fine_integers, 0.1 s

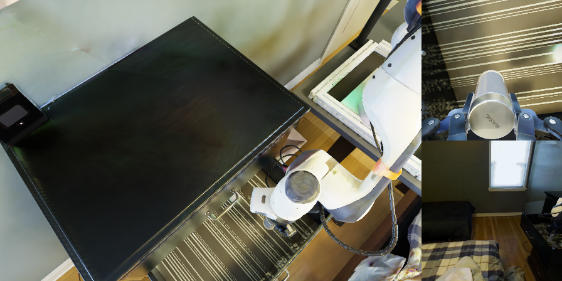R 584 5 -264, -1 2 -100, -16 -99 -2, 44. Camera 831 -2 616, -29 -34 -89, -75 66 -1
58363,472,-26350,-31106,2483,178,4419

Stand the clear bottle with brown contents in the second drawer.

58326,482,-30047,-31377,2086,1,413
